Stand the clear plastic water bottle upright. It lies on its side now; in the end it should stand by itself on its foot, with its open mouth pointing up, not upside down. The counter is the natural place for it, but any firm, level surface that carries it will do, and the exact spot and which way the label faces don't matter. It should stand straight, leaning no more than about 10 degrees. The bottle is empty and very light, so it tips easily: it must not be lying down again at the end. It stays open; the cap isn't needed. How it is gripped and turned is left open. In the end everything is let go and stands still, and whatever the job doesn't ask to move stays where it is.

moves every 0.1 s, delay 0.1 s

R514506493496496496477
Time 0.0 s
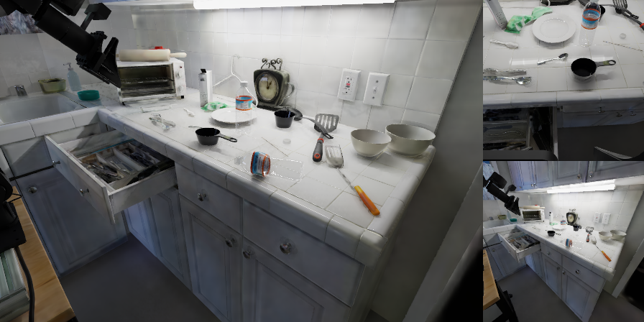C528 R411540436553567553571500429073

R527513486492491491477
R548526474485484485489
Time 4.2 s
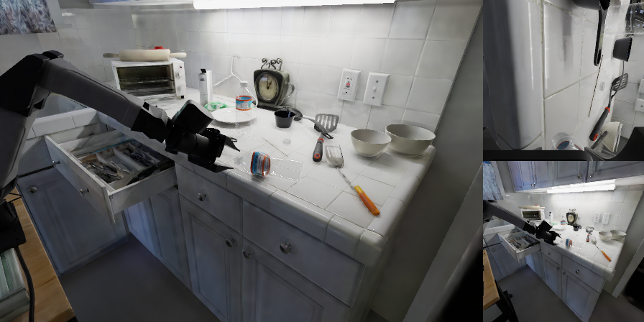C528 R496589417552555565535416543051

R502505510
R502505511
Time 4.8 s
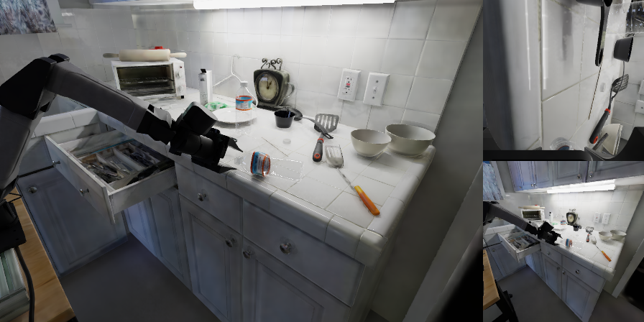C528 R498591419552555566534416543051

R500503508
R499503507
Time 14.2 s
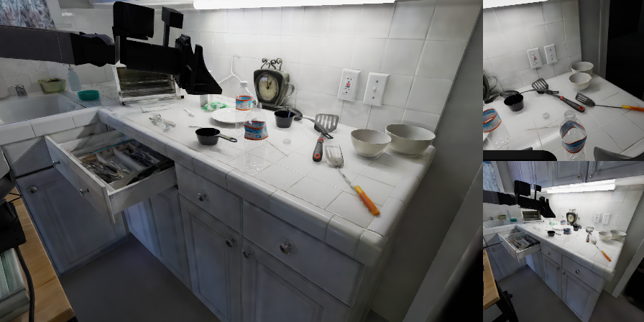C528 R484537413589519541539513409073

hold
hold
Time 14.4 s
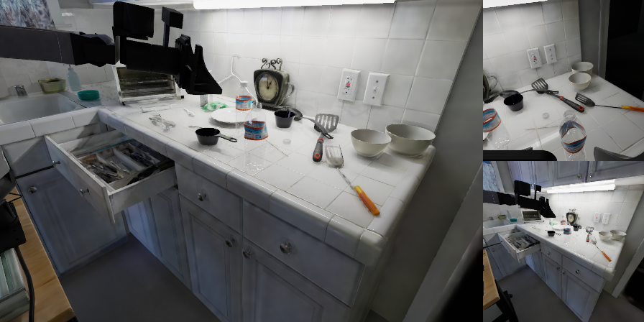C528 R484537412589519541539513409073

hold
hold
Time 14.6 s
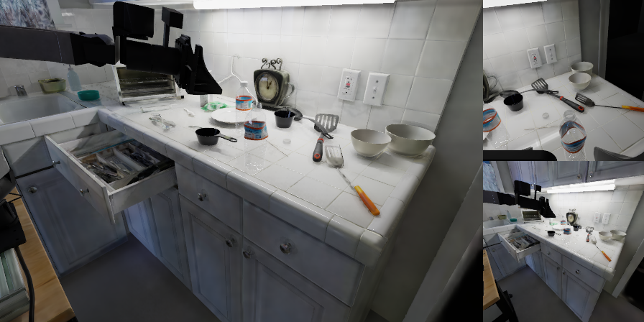C528 R484537412589519541539513409073

hold
hold
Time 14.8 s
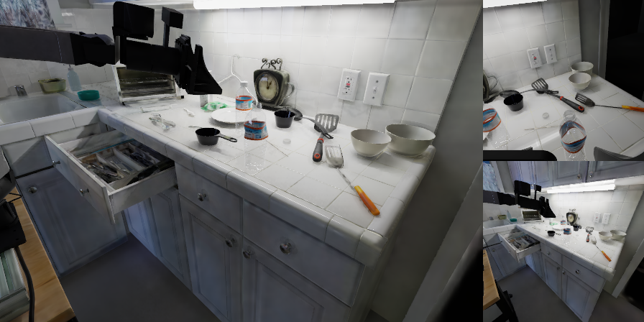C528 R484537412589519541539513409073

hold
hold
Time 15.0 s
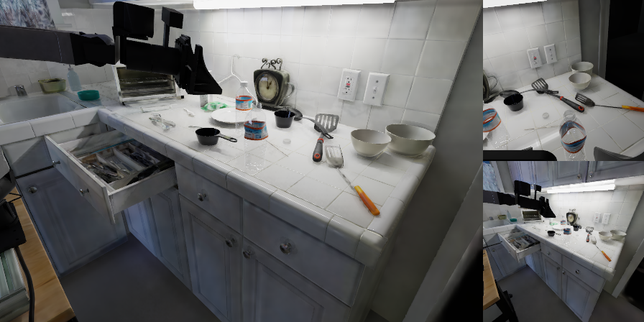C528 R484537412589519541539513409073

done
